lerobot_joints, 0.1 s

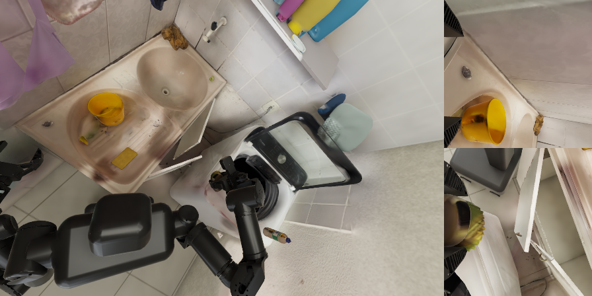R joints 125 -24 -151 -142 -89 61 56, 161 -422 205, 17 7 -98, 44 -90 1, 63. L joints 24 9 48 -161 30 62 -35, 370 319 100, 92 -29 -25, -29 -96 4, 94. Camera 143 4 1044, 18 -49 -85, -11 -87 48
{"right_j1.pos": 124.9, "right_j2.pos": -24.2, "right_j3.pos": -151.3, "right_j4.pos": -142.2, "right_j5.pos": -88.6, "right_j6.pos": 60.9, "right_j7.pos": 55.7, "right_grip.pos": 66, "left_j1.pos": 23.7, "left_j2.pos": 8.8, "left_j3.pos": 48.0, "left_j4.pos": -160.5, "left_j5.pos": 30.2, "left_j6.pos": 62.1, "left_j7.pos": -35.2, "left_grip.pos": 100}

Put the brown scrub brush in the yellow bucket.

{"right_j1.pos": 124.2, "right_j2.pos": -25.3, "right_j3.pos": -150.6, "right_j4.pos": -141.7, "right_j5.pos": -88.5, "right_j6.pos": 60.5, "right_j7.pos": 55.6, "right_grip.pos": 24, "left_j1.pos": 23.7, "left_j2.pos": 8.8, "left_j3.pos": 48.0, "left_j4.pos": -160.5, "left_j5.pos": 30.2, "left_j6.pos": 62.1, "left_j7.pos": -35.2, "left_grip.pos": 100}
